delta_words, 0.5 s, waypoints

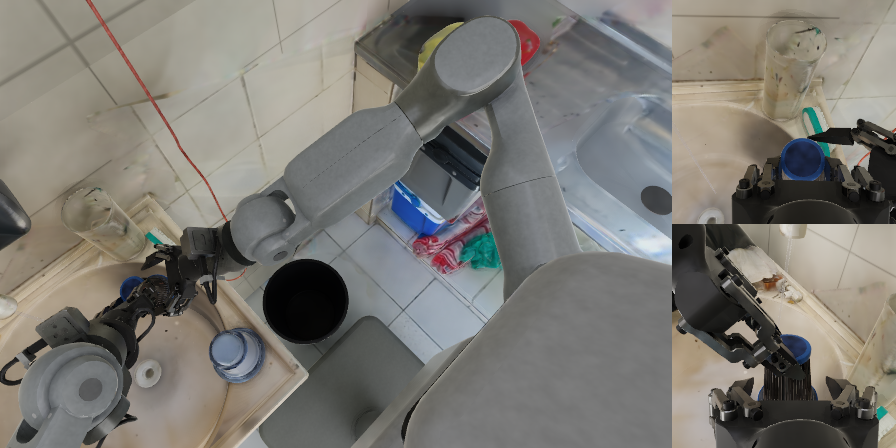R -338 753 185, -78 61 -16, -28 -10 95, 83. L -343 720 178, -23 77 59, 83 -16 54, 47. Camera 871, 0 92 39, 100 0 0

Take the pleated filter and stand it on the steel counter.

R near 2 tipaway 0 close 73 L right 0 tipleft 1 close 43
